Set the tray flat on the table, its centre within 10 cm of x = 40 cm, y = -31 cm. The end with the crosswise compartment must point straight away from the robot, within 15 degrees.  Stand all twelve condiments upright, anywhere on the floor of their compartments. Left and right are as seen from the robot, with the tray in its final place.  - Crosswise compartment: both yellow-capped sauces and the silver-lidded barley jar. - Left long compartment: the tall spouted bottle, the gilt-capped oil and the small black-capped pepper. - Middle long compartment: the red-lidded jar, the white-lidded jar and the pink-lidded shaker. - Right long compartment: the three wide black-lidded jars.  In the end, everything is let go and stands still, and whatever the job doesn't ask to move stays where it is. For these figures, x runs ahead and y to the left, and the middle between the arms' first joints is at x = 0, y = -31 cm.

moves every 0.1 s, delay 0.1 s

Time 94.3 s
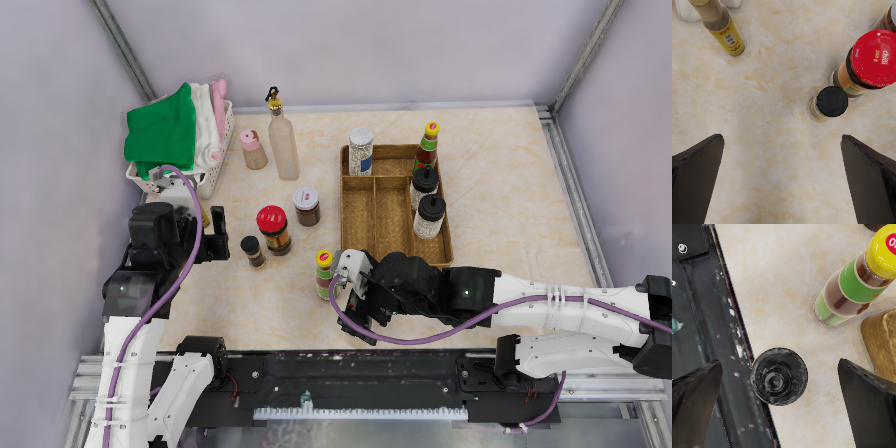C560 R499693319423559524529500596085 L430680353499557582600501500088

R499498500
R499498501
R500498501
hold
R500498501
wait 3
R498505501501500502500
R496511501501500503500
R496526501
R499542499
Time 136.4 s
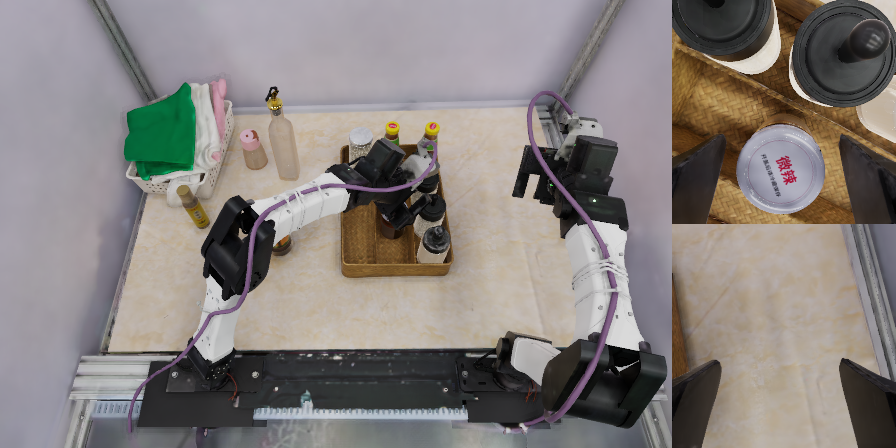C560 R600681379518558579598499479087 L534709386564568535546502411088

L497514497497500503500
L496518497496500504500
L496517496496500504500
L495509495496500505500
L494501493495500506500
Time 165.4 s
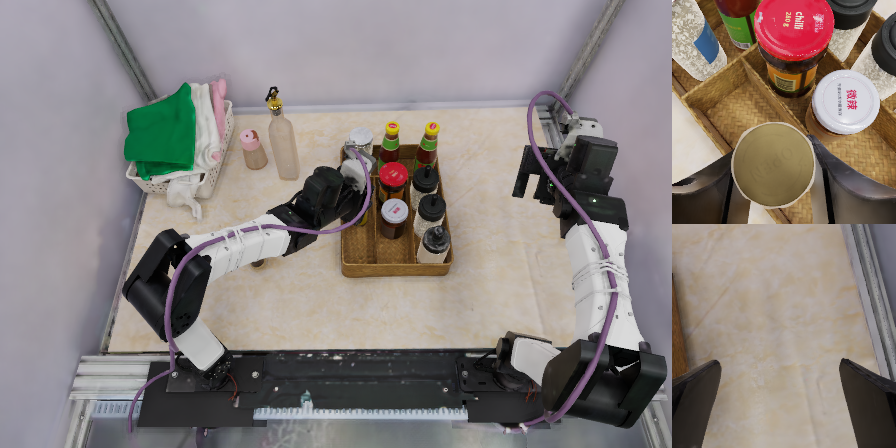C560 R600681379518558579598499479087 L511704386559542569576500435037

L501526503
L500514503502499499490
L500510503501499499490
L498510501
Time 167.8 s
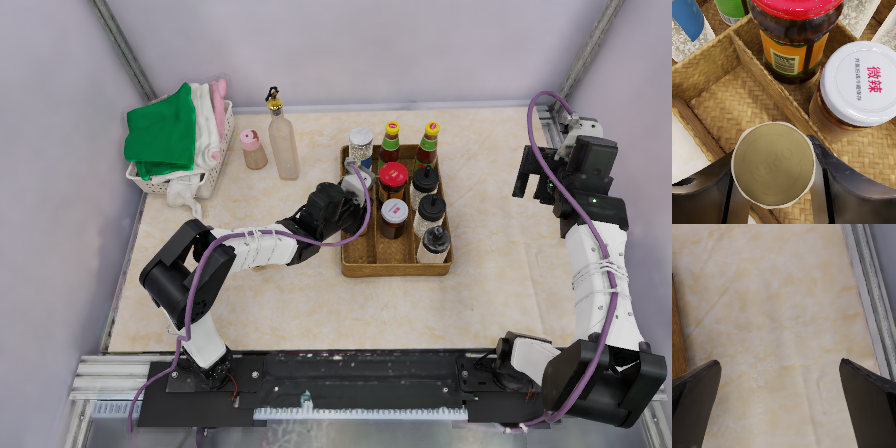C560 R600681379518558579598499479087 L511712386559541570577500436052

L499503498
L499503498
L499503498
L499503498
L498497497498501502500
L497491496497501503500
L497480496497501503500
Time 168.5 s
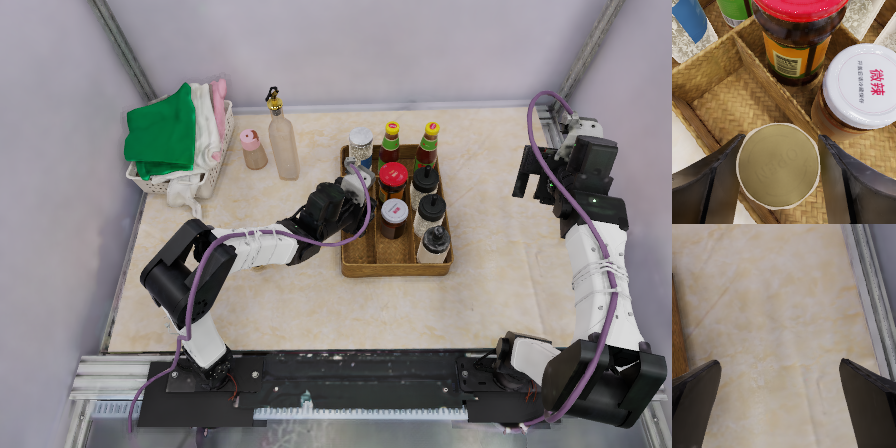C560 R600681379518558579598499479087 L510714386558543569577500436054

L499466498
L502448502
L504440503503501497500
L502440502502501498500
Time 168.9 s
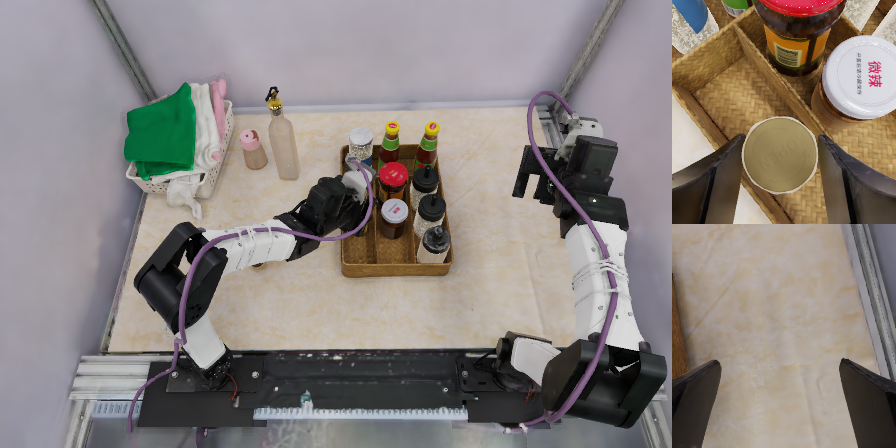C560 R600681379518558579598499479087 L510707386557546568577500436054

L501443500
L493438505500501499500
L486430509500500499500
L472424521501498498500
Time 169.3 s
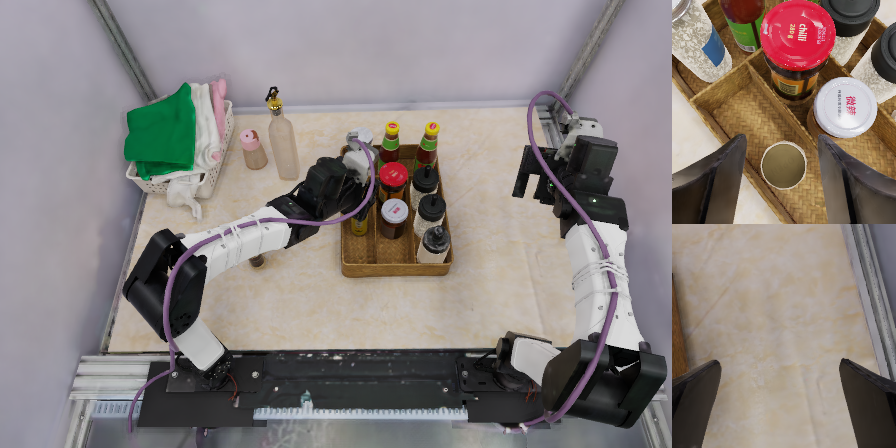C560 R600681379518558579598499479087 L510692388557544569577500437054

L462422530502496498500
L454428535502496499500
L451435535501496499500
L451443536501496499500
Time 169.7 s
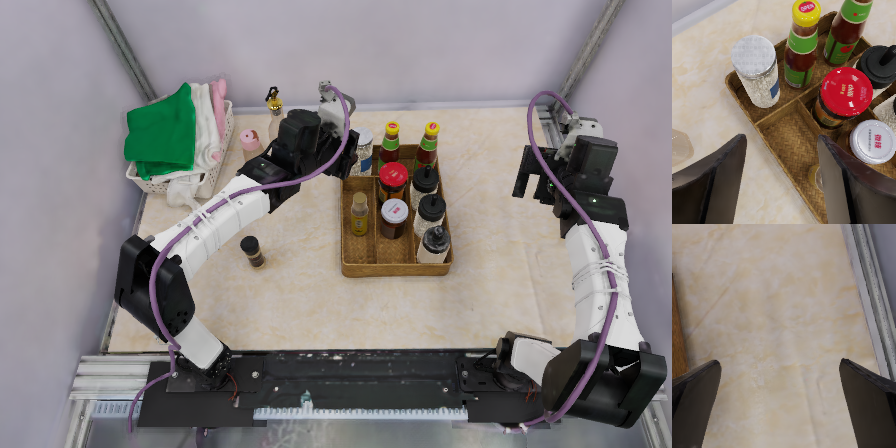C560 R600681379518558579598499479087 L496668402551538577584500445054

L451453538499496500500
L452463540499495500500
L451467541499494500500
L451468543503489499500
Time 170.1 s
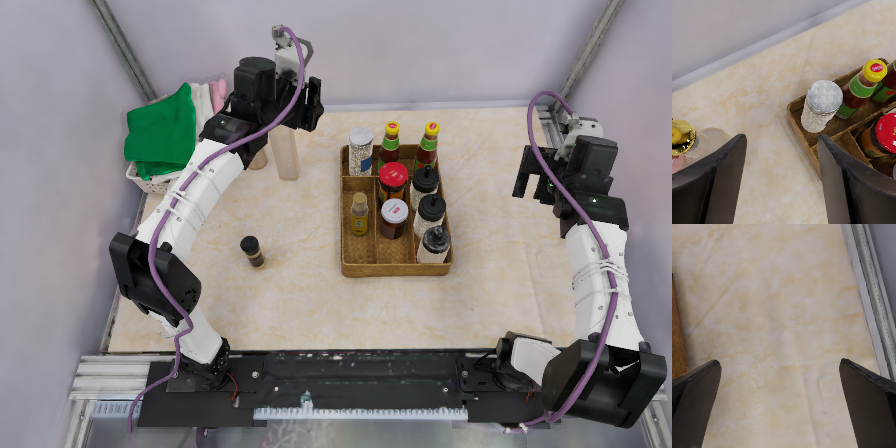C560 R600681379518558579598499479087 L479653419542535584589500455054

L451465545507484498500
L462475538508482498500
L469484532509481498500
L481499520506486498500
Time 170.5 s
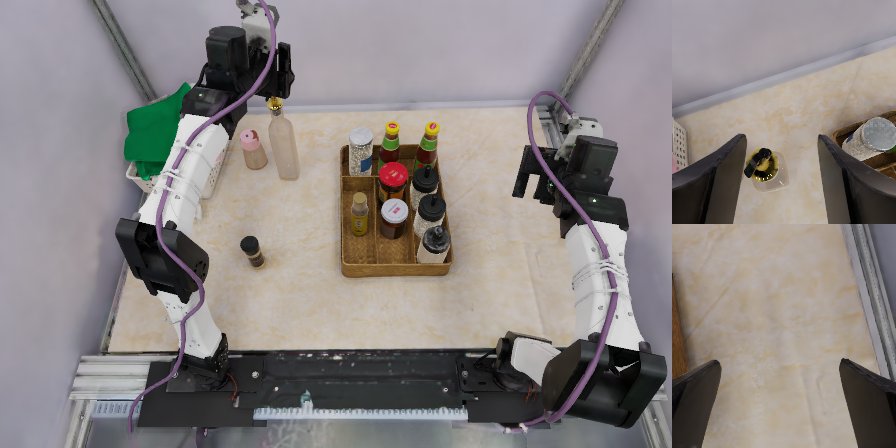C560 R600681379518558579598499479087 L465649432528531591596501470054

L489506512505491497500
L495506506503495497500
L498499502503498497500
L499483500505499497500
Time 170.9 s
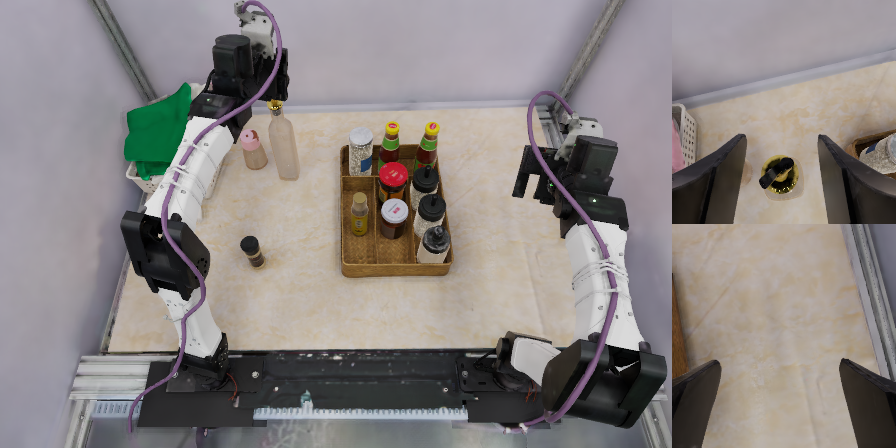C560 R600681379518558579598499479087 L463655435522532592597501477054

L499481500506499497500
L499483499505499498500
L499484498504499498500
L499486498503499498500
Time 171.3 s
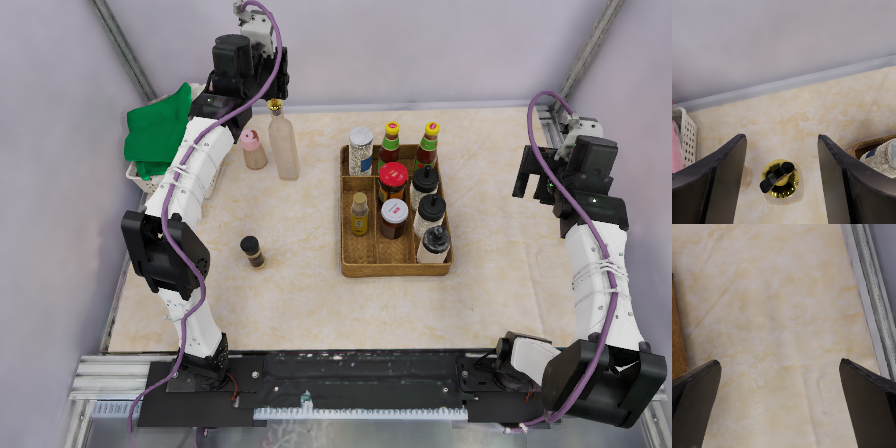C560 R600681379518558579598499479087 L464653436522529593597501477054

L499487497503500498500
L499488497
L499489497
L499492498
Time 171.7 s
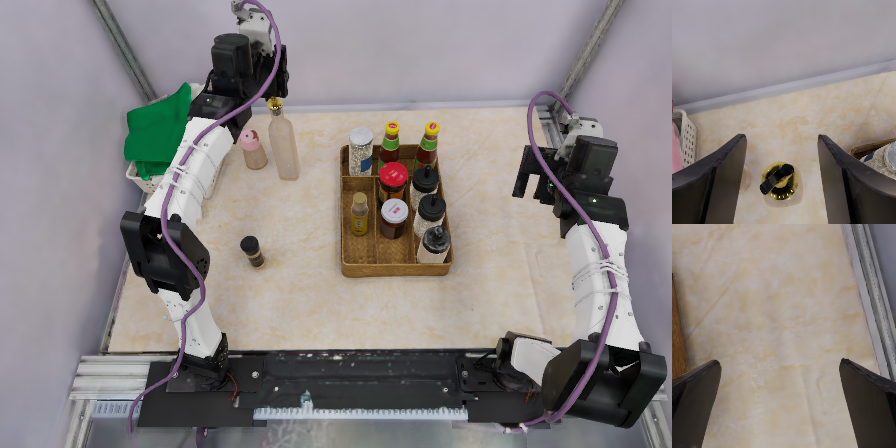C560 R600681379518558579598499479087 L463651435522527594597500478054

L499498499
L500503500
L500505501
L500505501
